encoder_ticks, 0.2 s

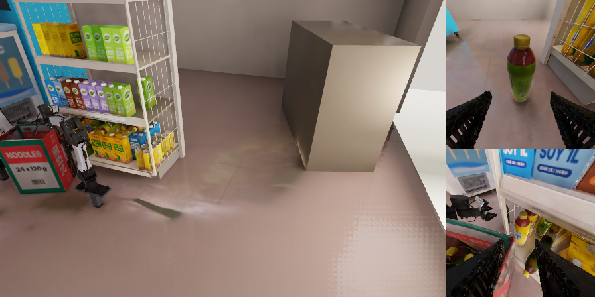R joints 71 81 74 -22 31 13, 221 -51 315, 73 54 -42, 60 -80 4, 50. L joints -14 99 19 58 0 1, 377 323 69, 90 -23 -38, -25 -97 0, 93. Camera -907 -1571 1074, 80 27 -53, 32 -95 0
2857,2967,2893,1798,2402,2196,50,1892,3172,2269,2703,2049,2059,93

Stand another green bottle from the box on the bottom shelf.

2911,3034,2997,1734,2357,2215,49,1892,3172,2269,2703,2049,2059,94
